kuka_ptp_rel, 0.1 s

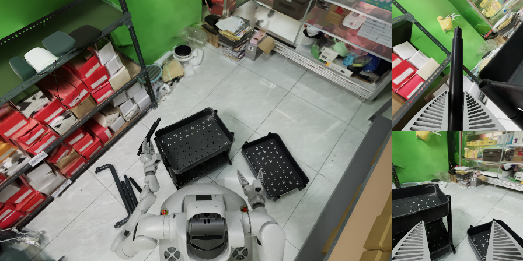R joints -127 3 9 -163 6 -18 5, 338 -267 529, 93 -1 -38, -2 -100 0, 119. L joints 71 37 12 -110 10 17 26, 600 358 460, 98 17 -8, 5 -68 -73, 25. Camera -138 21 1786, 52 1 -85, -3 -100 -3

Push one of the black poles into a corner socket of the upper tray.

R: GRIP(119.5)
L: PTP_REL {A1 -2.52, A2 2.65, A3 1.95, A4 1.26, A5 3.54, A6 -0.94, A7 -1.02}
L: GRIP(0.0)
